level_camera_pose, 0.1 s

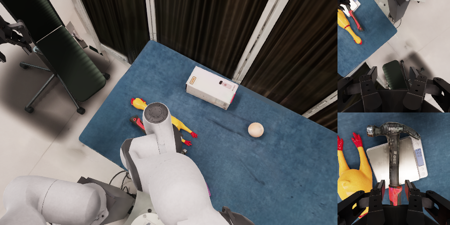R -36 1018 246, 0 100 0, -69 0 -72, 36. L -403 582 373, 0 100 0, -94 0 -33, 58. Camera 1092, 0 94 34, 100 0 0
R491755312500600500431500428036 L399646343500600500406500467058

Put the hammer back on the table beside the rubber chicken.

R491757312500600500431500428036
